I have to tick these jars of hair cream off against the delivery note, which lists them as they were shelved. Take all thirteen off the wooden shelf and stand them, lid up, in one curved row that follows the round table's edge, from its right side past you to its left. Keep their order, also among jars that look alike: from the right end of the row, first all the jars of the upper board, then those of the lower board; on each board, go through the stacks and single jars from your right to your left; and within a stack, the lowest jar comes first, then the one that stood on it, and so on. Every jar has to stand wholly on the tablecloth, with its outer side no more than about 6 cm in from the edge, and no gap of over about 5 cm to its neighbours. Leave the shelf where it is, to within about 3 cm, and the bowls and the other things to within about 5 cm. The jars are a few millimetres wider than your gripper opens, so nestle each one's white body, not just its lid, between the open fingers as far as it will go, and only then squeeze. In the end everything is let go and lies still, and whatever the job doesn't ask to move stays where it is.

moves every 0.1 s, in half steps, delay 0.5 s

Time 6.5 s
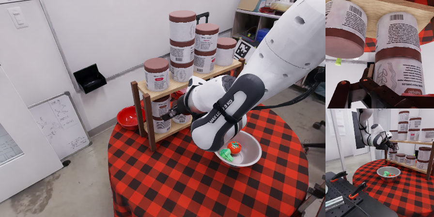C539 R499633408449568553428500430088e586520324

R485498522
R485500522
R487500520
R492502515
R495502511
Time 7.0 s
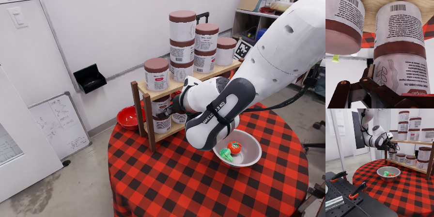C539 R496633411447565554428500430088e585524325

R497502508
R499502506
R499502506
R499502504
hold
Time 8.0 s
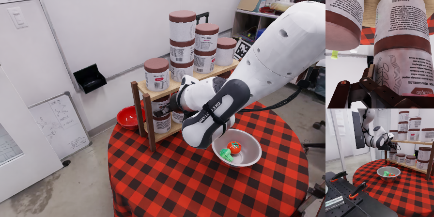C539 R493633414447564555428500431088e584527326

R500500502500498500460
R500500502500498500460
hold
R500492500
R502482498
R514482482
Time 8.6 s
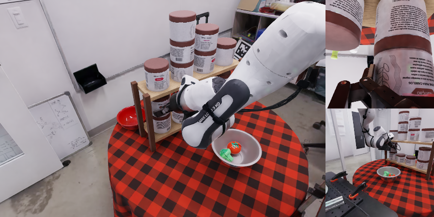C539 R493633414447564555428500430087e584527326

R525480466
R544478443
R561478421498500498490
R573476405495500495490
R580474394493500491490
R582472393491500491490
R581470389490498489490
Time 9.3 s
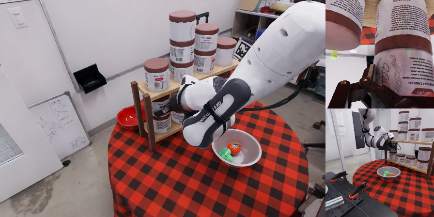C539 R494633413446564555429500430087e585525326

R583468387488496490490
R578466394490494489490
R547470392493492491490
R517472393495492493490
R498466415499492496490
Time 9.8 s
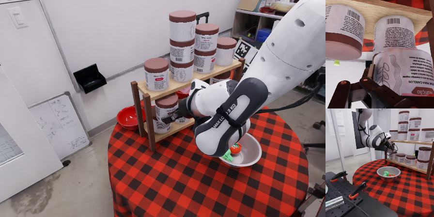C539 R504633400448568552429500429087e588517323

R470468430
R453472442
R438476450507502503490
R445474465507502503490
R434480475509502505490
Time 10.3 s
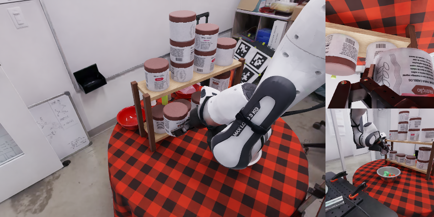C539 R510636383450574544433499426087e590510317

R427488484511502505490e449528441
R417494486513504506490e442540435
R428490492511504507490
R418492491511504508490
R413492496511504508490
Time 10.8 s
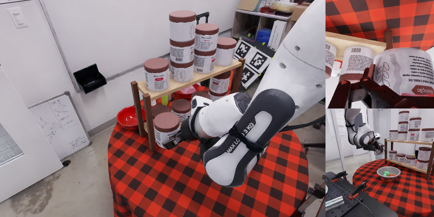C539 R499637371449575542434498425087e584512309

R403492502514504510490
R418486504512504510490
R412490506514504510490
R409494513514504512490
R399498516514504512490
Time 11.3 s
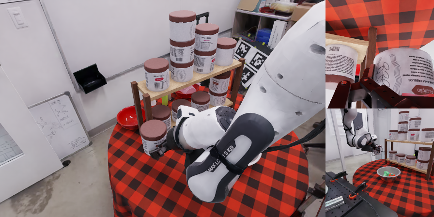C539 R488640367449574544434499425087e577518303

R415492516514504512490
R424508517514502512490
R430524520512502512490
R432534522512504510490
R443548526512504510490e473608478
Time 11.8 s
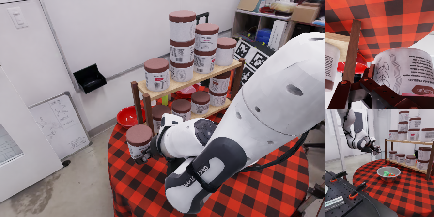C539 R475645366447571546434499425087e570529298

R449554525512504510490
R454548521510502511490
R458544518510500511490
R460534518509500509490
R462522519509500509490
